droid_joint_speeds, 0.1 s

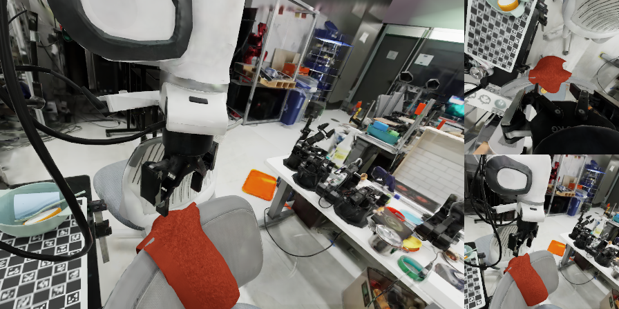R joints -9 0 2 -140 -1 141 56, 478 -53 327, 1 0 -100, 88 47 0, 80. Camera 369 -312 594, 53 70 -48, 84 -49 22

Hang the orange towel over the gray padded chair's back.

[0.01, -0.17, -0.01, 0.08, 0.01, -0.24, 0.01, 0.00]
